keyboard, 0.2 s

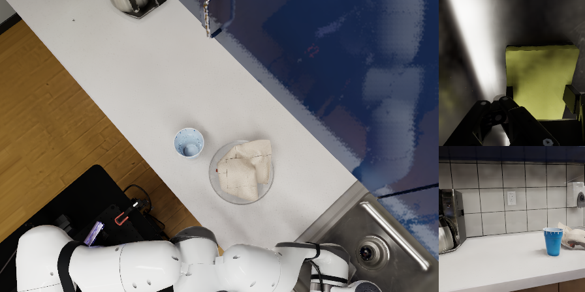R 413 1285 -224, 16 97 -21, 81 -1 58, 60. Camera 1174, -1 97 23, 100 1 0

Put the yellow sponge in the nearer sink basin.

> x40
